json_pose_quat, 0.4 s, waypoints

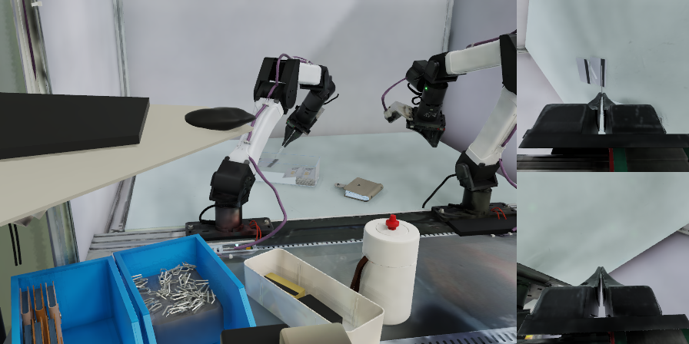R 240 -301 124, 38 -4 -92, 87 -33 37, 0. L 451 78 79, 48 31 -82, -40 -75 -52, 1. Camera -1033 393 534, 93 -14 -35, -15 -99 0
{"right": {"position": [0.240, -0.301, 0.124], "rotation": [0.130, 0.802, 0.564, 0.147], "gripper": 0.000}, "left": {"position": [0.451, 0.078, 0.079], "rotation": [0.228, -0.915, 0.266, -0.197], "gripper": 0.001}}

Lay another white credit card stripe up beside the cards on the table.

{"right": {"position": [0.240, -0.301, 0.125], "rotation": [0.131, 0.803, 0.563, 0.146]}, "left": {"position": [0.454, 0.084, 0.072], "rotation": [0.259, -0.908, 0.260, -0.202], "gripper": 0.000}}
